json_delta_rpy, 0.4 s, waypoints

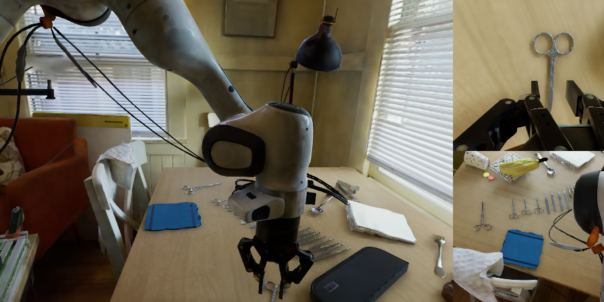R 537 -221 38, -1 0 -100, 71 -70 0, 31. Camera 252 -579 432, 43 86 -27, 90 -44 3

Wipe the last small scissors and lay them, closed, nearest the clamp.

{"arm": {"position": {"x": 9.6, "y": 2.3, "z": -26.9}, "rotation": {"roll": 0.3, "pitch": -0.2, "yaw": -0.1}, "grip": 0.37}}
